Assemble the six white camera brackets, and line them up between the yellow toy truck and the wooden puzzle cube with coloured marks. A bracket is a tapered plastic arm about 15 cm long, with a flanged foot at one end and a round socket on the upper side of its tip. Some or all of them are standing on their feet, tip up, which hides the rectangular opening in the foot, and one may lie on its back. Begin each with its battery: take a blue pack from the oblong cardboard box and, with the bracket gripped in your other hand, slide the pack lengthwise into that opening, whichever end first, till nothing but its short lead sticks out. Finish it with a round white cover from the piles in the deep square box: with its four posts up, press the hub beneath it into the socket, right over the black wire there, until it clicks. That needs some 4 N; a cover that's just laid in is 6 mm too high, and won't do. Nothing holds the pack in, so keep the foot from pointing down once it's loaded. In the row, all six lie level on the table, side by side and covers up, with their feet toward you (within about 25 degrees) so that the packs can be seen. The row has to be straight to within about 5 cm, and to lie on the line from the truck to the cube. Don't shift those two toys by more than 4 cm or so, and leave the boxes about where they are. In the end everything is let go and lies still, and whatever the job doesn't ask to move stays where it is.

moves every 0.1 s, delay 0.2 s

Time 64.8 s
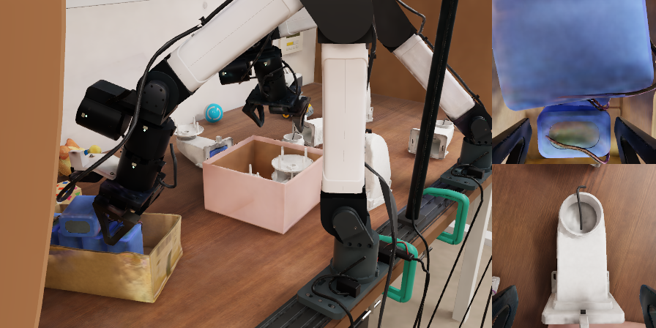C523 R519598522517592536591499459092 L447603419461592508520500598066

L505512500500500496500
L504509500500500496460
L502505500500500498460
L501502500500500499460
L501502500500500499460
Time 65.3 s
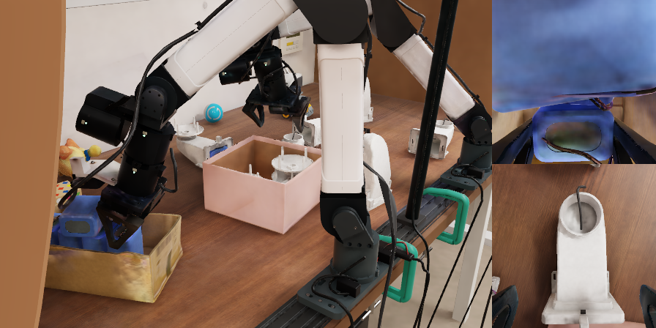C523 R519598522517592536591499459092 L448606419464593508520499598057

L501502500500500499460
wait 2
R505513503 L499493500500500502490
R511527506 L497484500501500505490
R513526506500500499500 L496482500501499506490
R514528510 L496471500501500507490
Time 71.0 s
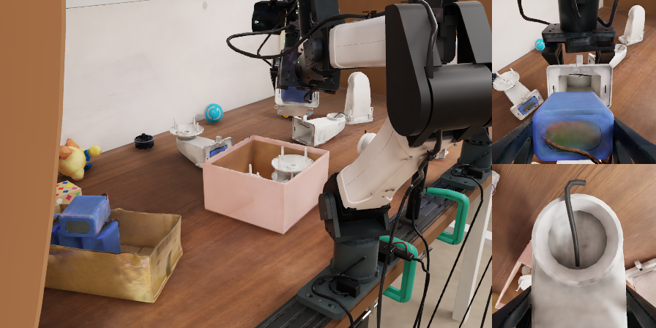C523 R523586517489596475599512501063 L524559485493536593599511503057

R499485492496499506490 L505482500506503504490
R500485492496499506490 L505482500506502504490
R499484492496499506490 L505482500506502504490
R499484493496500506490 L504482500507502504490
R499487494497500505490 L503482499506502503490
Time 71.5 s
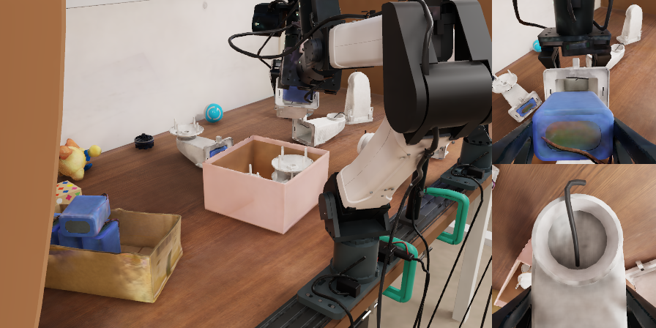C523 R523586516487596473599514502063 L525559485494537593599512502057

R500492496498500503490 L502486498505501502490
R500498497 L502490499503501501490
L502494500
L501495501
L500495501
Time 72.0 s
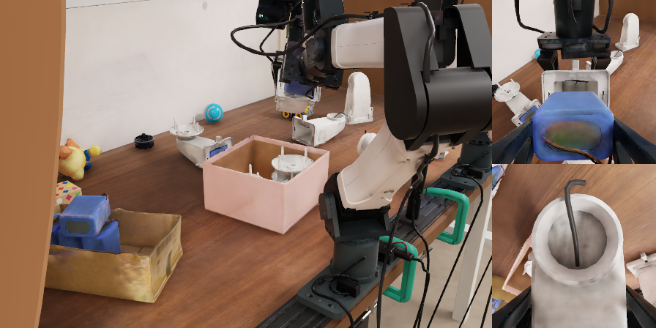C523 R523582515483594471598518502063 L525556485494532594599515501057

L500495500
L500496500
L499496500
L499496501
L499497501
L500497501
L500498501
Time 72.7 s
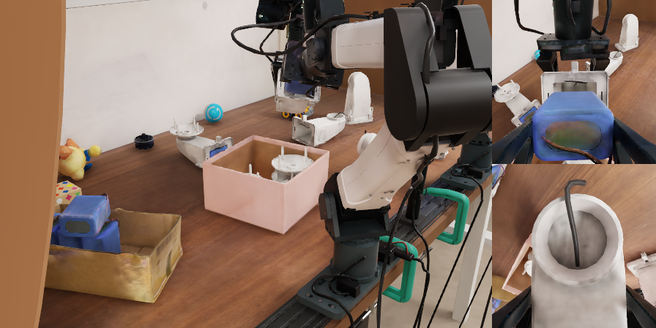C523 R523582515483594471598518502063 L526555485494532595599515501057

L500499500
L500499500
hold
hold
hold
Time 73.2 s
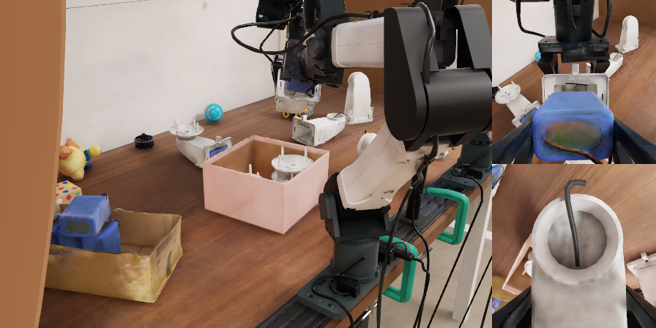C523 R523582515483594471598518502063 L525555485494531595599515501057

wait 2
L501502504
L502504508
L502505510
L501507508
L499507506
L499507506
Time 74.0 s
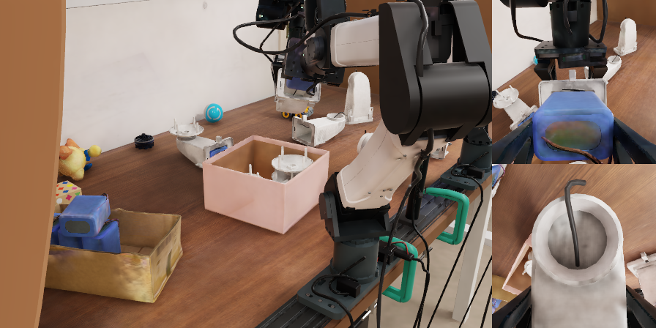C523 R523582515483594471598518502063 L527555487495531595599515500057

L499508507
L499511507
L499511505
L499510502
L499509501
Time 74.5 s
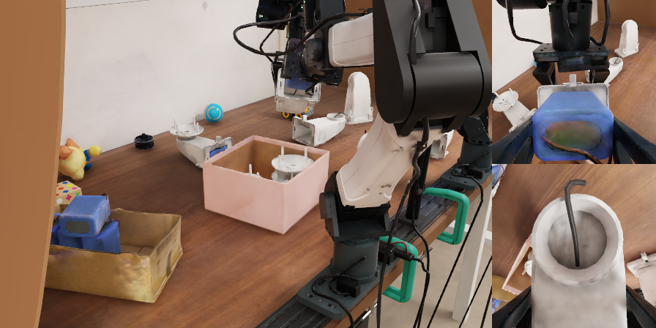C523 R523582515483594471598518502063 L526555489495529595599516501057

L500509501
L500509501
L500509501
L500509500
L500507499
L500506499
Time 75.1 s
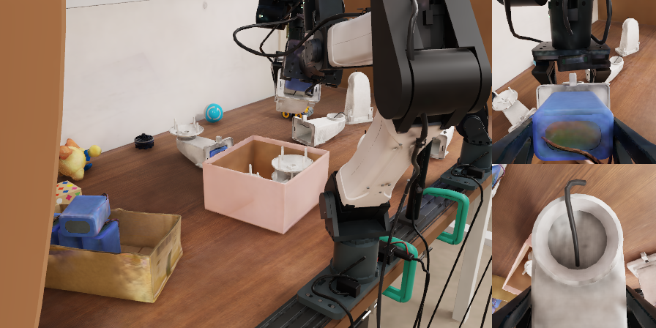C523 R523582515483594471598518502063 L526556490494530595599515501057

L500506499
L500506499
L500506499
L500506499
L500505499
L500504499
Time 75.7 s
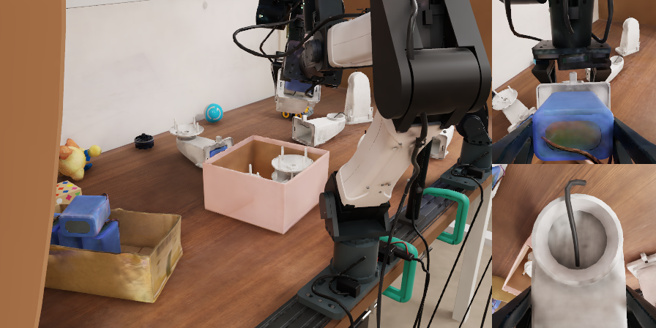C523 R523582515483594471598518502063 L526556490494530595599515501057

L500503500
hold
hold
L500498500
L500498500
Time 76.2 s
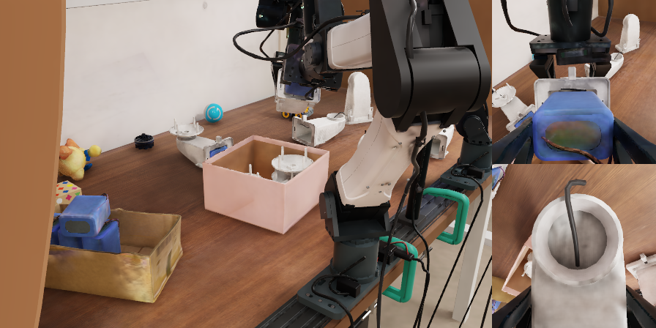C523 R523582515483594471598518502063 L526558490494532595599515501057

L500498500
L500498500
L500498500
L500498500
L500498500
L499500502501499501490
L499503504502499501490
L498506506
L498510506502499500490
L498513511
L498514513
L498514513
